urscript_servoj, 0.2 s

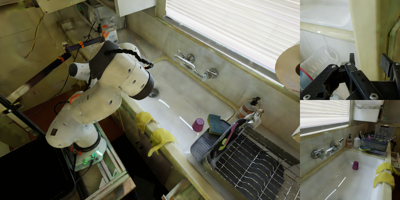R joints -49 45 94 -160 -122 128 53, 290 358 229, 57 33 -76, -82 16 -55, 47. Camera 60 -463 1006, 36 50 -79, 81 -59 0
servoj([-0.8584, 0.7933, 1.6418, -2.8007, -2.1379, 2.2260, 0.9215])
rq_move(119)

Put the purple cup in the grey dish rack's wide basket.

servoj([-0.9382, 0.7888, 1.6895, -2.7647, -2.0269, 2.2648, 0.8004])
rq_move(46)
